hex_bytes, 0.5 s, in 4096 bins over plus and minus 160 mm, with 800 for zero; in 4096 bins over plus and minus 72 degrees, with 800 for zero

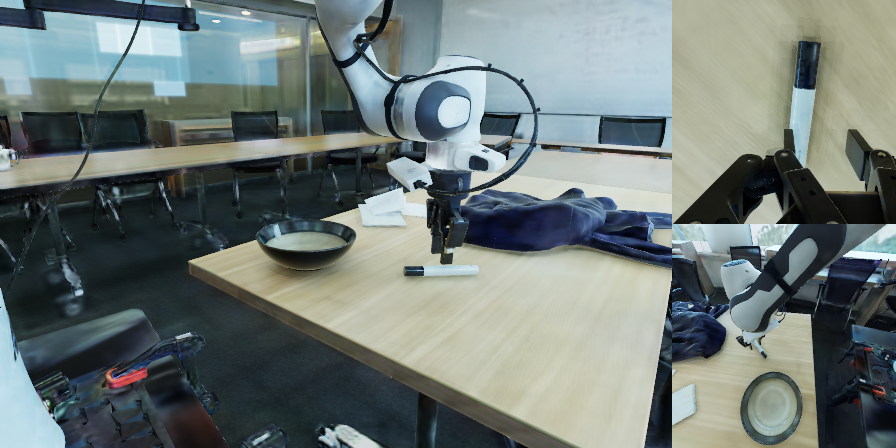R 203 282 726, 0 100 5, -13 -5 99, 45. Camera 321, 0 29 96, 100 0 0

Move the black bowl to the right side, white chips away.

D5F9076C561A8D44D681A
